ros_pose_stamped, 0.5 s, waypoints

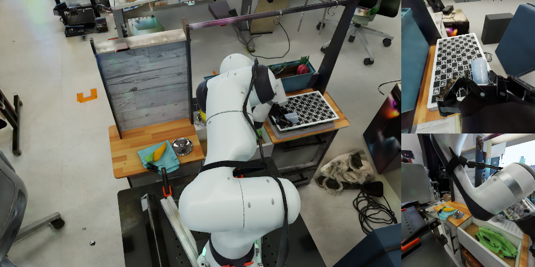R 566 -455 67, -10 -76 -65, -99 14 -1, 61. Camera -274 148 1166, 60 -14 -79, -22 -98 0
pose: {position: {x: 0.5658, y: -0.4548, z: 0.0666}, orientation: {x: 0.594, y: -0.685, z: 0.279, w: 0.315}}
gripper: {position: 0.0607}

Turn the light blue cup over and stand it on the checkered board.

pose: {position: {x: 0.5633, y: -0.4564, z: 0.0678}, orientation: {x: 0.638, y: -0.734, z: 0.151, w: 0.177}}
gripper: {position: 0.0605}
